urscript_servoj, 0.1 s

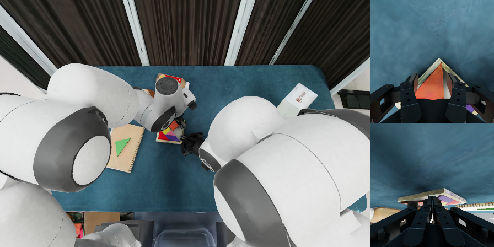R joints 37 21 -10 -150 155 132 -37, 413 10 28, 55 61 -57, -75 67 0, 1. L joints -5 26 -15 -133 19 164 -29, 498 39 27, 10 -5 -99, -79 -61 -5, 46. Camera 111 -9 867, 41 2 -91, 2 -100 -1
servoj([0.6471, 0.3665, -0.1717, -2.6173, 2.6976, 2.3022, -0.6387]) # right
rq_move(251) # right
servoj([-0.0910, 0.4459, -0.2577, -2.3263, 0.3271, 2.8565, -0.5052]) # left
rq_move(116) # left

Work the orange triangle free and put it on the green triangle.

servoj([0.6494, 0.4284, -0.1702, -2.6016, 2.7050, 2.3129, -0.6449]) # right
rq_move(255) # right
servoj([-0.0893, 0.4473, -0.2597, -2.3205, 0.3265, 2.8522, -0.5029]) # left
